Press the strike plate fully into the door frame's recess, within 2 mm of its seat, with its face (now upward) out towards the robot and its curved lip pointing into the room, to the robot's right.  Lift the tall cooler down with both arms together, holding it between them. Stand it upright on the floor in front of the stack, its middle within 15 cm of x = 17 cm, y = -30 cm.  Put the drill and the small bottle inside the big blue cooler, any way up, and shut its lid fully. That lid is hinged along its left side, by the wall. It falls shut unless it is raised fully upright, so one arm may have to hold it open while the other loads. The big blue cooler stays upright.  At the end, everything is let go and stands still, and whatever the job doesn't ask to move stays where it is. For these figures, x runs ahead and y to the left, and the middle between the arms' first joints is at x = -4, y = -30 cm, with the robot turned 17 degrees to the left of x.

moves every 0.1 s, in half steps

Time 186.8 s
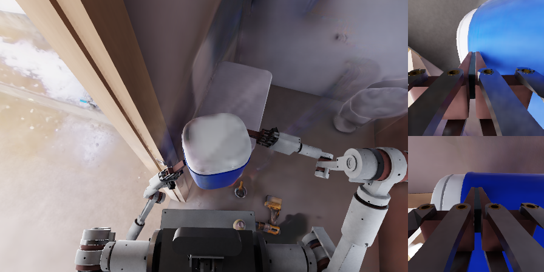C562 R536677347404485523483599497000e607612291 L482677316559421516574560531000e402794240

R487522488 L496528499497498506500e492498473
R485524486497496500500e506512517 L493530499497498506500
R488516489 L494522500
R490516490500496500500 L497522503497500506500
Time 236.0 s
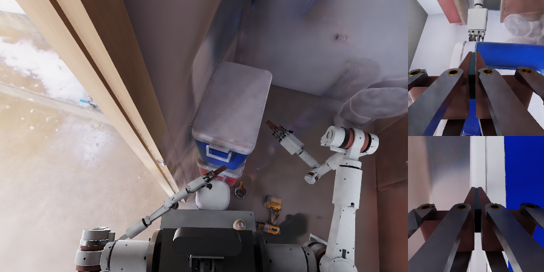C562 R579734393433491574490599503000e626654325 L525748339582479553515598516000e391792247

L529422536507468493500e585512506
L529438525498474496500e585508500
L527448518497476500500e584504502
L526458511494480503500e577500503
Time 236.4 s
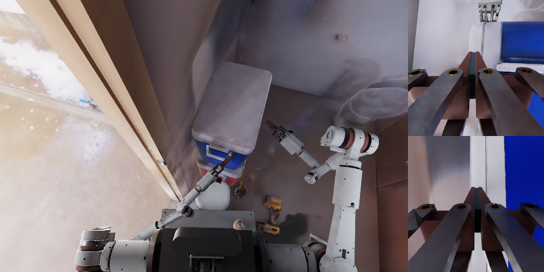C562 R579734393433491574490599503000e626654325 L530736345569479569511598519000e408794248

L524466504493484504500e569498502
L521474501495486506500e561496502
L521482495495492506500e548496501
L517488494495496506500e535496500
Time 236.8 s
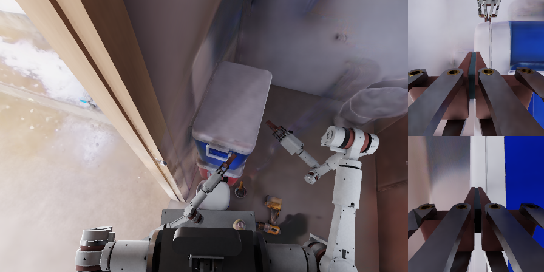C562 R579734393433491574490599503000e626654325 L534731345563486576505599515000e420793248

L507492496e521498501
L503496497e506500500
hold
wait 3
R490504505
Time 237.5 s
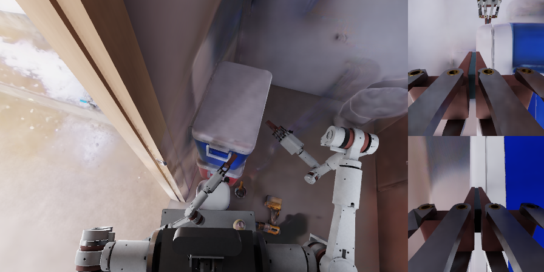C562 R578734393433491574490599503000e626654325 L535731345563487576504599514000e422793248

R479508508
R480506506
R485502505
R485500505
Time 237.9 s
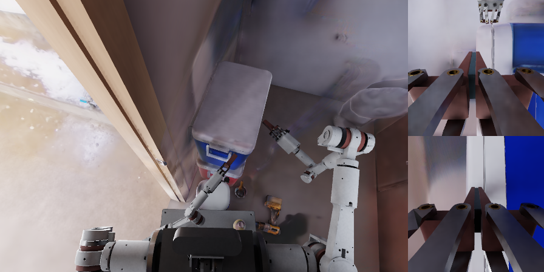C562 R575735394433491574490599503000e624655326 L535731345563487576504599514000e422793248

R485500505
R486500503
R489500503
R489500503
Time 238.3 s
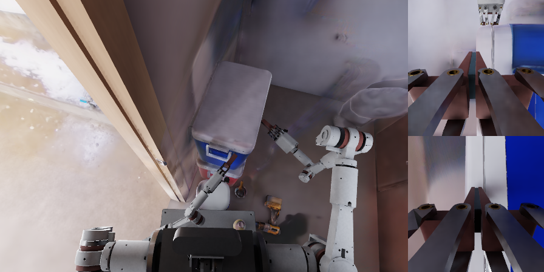C562 R573735395434491574490599503000e623655326 L535731345563487576504599514000e422793248

R492498503
R493494502
R493484502
R493476502
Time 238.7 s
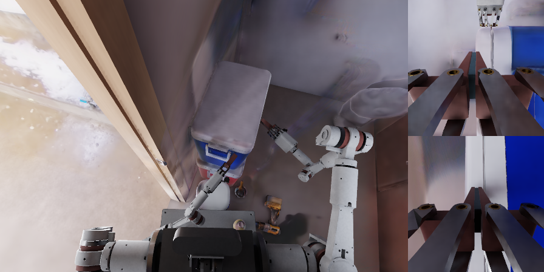C562 R572734395434492574491600502000e622654326 L535731345563487576504599514000e422793248

R496480502
R496478502
R494472500
R494468500
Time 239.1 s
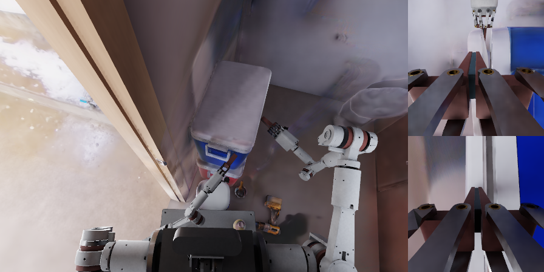C562 R572729396434492575491600502000e621649323 L535731345563487576504599514000e422793248

R496480502
R494480500
R494474500
R493470502
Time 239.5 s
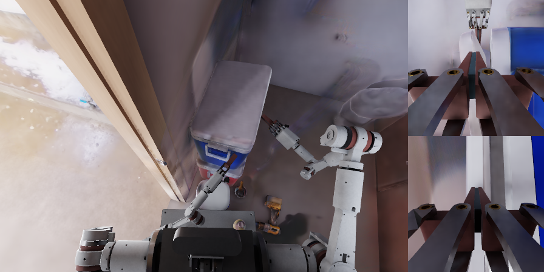C562 R571724396434492574491600502000e620645321 L535731345563487576504599514000e422793248

R493480502
R493480502
R493474502
R492474500
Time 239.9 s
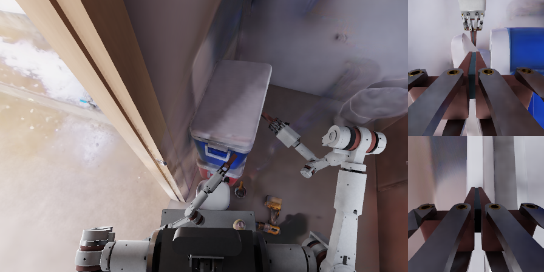C562 R570720396434492574491600502000e619641319 L535731345563487576504599514000e422793248

R494486500
R497494500
hold
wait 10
L503498511
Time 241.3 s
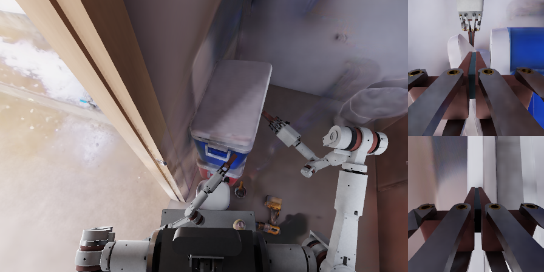C562 R570718396434492574491600503000e619639318 L535731345563487576504599514000e423793249

L508498524
L509496525
L508496527
L508496527e499494545
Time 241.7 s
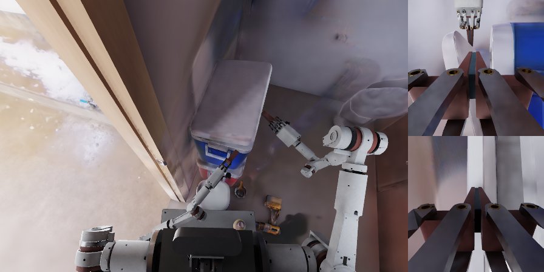C562 R570718396434492574491600503000e619639318 L537730351563487576504599514000e424792254

L508498527e494494550
L511494527
L508496524
R501498499 L504490523501498499500
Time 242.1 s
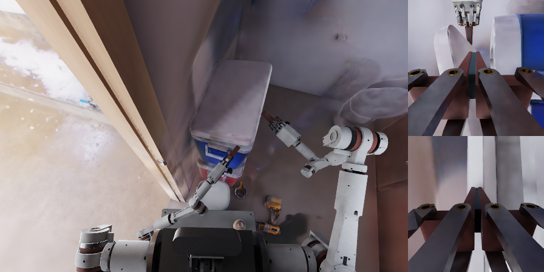C562 R570718396434492574491600503000e619639318 L539730356563487576504599514000e424791262

R504494498 L501486523e497492541
R506494497 L501484523503496500500e492490550
R506494497 L499482521
R506494497 L489484514501496499500
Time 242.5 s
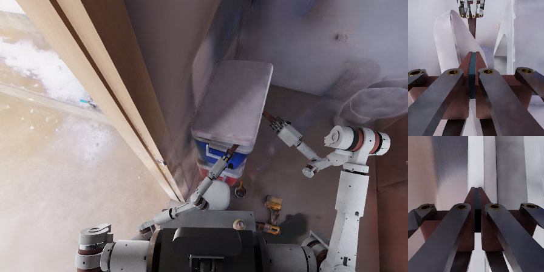C562 R571717396433492574491600503000e620639317 L539727360561485577504599515000e424789269

R507494496 L480482509501494499500
R510494495 L478482509503494497500e486496517
R511496497 L476482508503496497500e482496522
R510496498 L476482508503496500500
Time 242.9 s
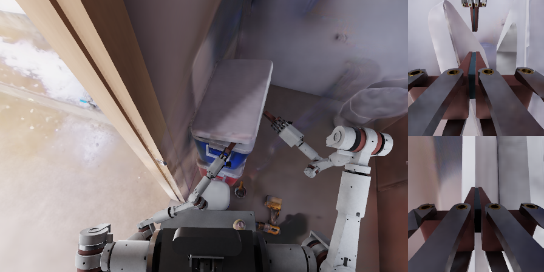C562 R572716395433491574490600503000e621638316 L535723362559483579506598516000e423789271

R510496498 L476482508501494499500
R508496497 L478484509503494497500
R514496494 L479486508504494498500e488498513
R520494494 L475486509504492496500e485496516
